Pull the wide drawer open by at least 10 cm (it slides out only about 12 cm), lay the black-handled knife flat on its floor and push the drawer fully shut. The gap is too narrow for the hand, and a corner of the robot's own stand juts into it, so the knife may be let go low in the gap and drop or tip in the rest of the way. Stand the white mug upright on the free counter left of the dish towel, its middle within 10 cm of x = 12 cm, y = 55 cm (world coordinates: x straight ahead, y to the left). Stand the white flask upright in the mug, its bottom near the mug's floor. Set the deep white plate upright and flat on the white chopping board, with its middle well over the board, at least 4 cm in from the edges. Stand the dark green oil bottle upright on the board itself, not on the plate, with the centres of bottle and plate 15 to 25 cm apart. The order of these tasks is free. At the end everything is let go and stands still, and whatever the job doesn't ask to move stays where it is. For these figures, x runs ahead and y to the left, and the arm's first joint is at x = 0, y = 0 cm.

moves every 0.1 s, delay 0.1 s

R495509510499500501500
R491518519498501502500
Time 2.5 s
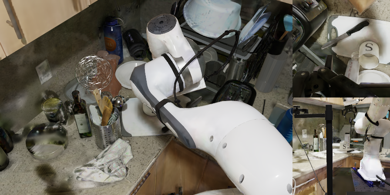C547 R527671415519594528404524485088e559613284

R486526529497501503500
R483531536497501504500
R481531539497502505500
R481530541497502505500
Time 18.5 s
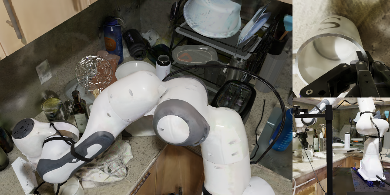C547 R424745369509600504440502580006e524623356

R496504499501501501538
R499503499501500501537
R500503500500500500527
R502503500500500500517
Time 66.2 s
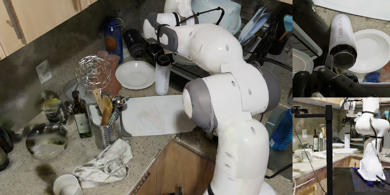C547 R522694490491597523405499469088e550615358

R512506520498504498500
R512506518498504498500
R512506516498504499500
R512506515498504499500
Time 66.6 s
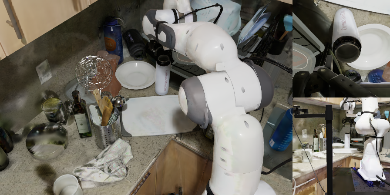C547 R522694496492597523405499470088e549618363

R512506514498504499500
R513506513498504498500
R513506513498504498500
R513506510498503498500
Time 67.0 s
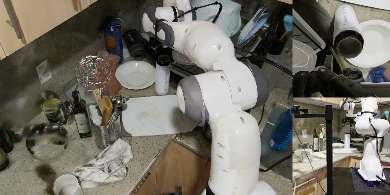C547 R522694499492597523404499470088e548620366

R512507507498503498500
R512507504498503499500
R512507503498503499500
R513506502498503499500
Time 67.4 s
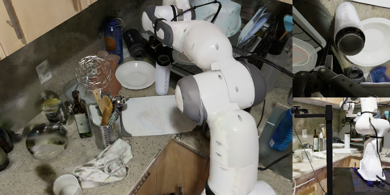C547 R522694501492597523404499471088e547621367

R513506501498503498500
R512506501499503499500
R508504501
R504502501
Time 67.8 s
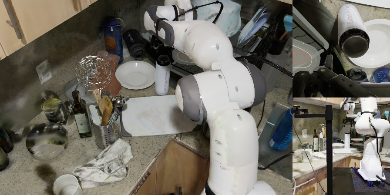C547 R525695501493597521404499473088e548622368

hold
hold
hold
hold
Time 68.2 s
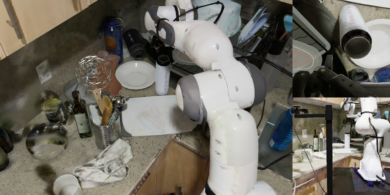C547 R525695501493597521404499474088e548622368

hold
hold
hold
hold
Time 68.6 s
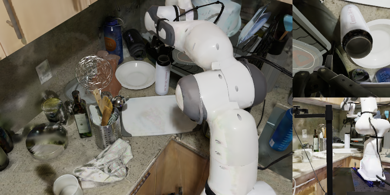C547 R526695501494597521404500474088e548622368

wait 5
R498512502
R496524505
R495534507
R495541509
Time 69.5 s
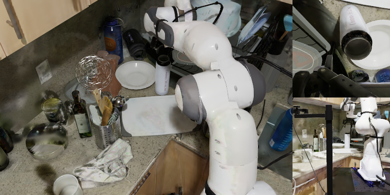C547 R525698501494598521404500473088e547623369

R496542510
R496540510
R496537509
R496536509
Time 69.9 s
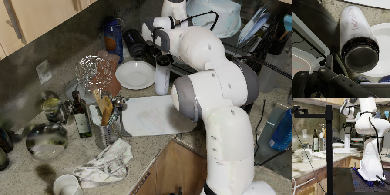C547 R524709504496598521404501473088e546626373

R496536509
R497535508
R497526506
R498516504e502505506
